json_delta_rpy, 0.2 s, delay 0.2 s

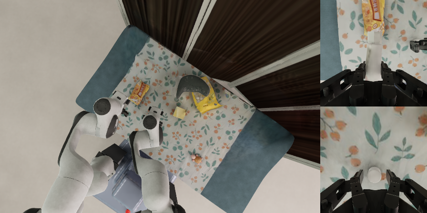R 454 143 35, 0 0 -100, 21 -98 0, 50. L 411 334 193, 0 0 -100, 0 -100 0, 28. Camera 518 121 1217, 3 3 -100, 56 -83 0

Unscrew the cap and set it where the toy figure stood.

{"right": {"position": {"x": 0.0, "y": -6.5, "z": 28.1}, "grip": 0.58}, "left": {"position": {"x": -0.5, "y": 0.3, "z": -0.2}, "rotation": {"roll": 0.1, "pitch": 0.2, "yaw": 0.1}, "grip": 0.01}}
